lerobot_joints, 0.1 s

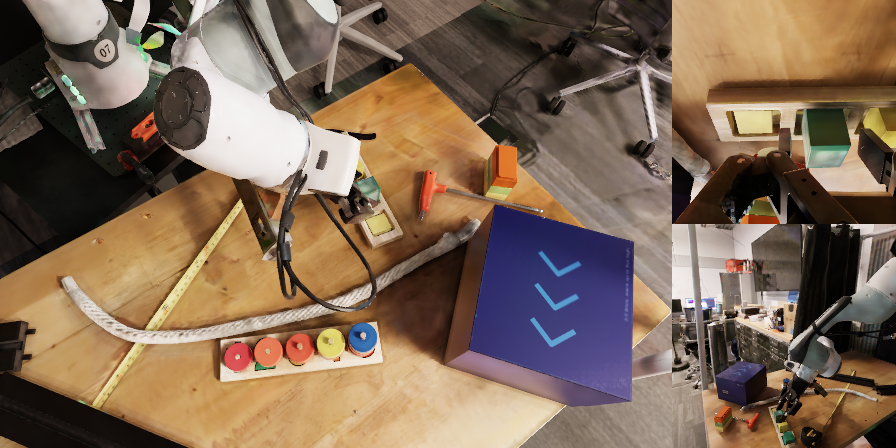R joints -44 26 47 -132 39 158 -103, 568 93 36, 22 51 -83, -90 43 3, 49. Camera 765 -190 602, -30 34 -89, 75 66 0
{"j1.pos": -44.4, "j2.pos": 25.7, "j3.pos": 47.2, "j4.pos": -132.0, "j5.pos": 39.0, "j6.pos": 158.1, "j7.pos": -102.6, "grip.pos": 60}

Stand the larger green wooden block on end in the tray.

{"j1.pos": -47.9, "j2.pos": 18.6, "j3.pos": 49.7, "j4.pos": -133.6, "j5.pos": 41.4, "j6.pos": 153.5, "j7.pos": -102.3, "grip.pos": 64}
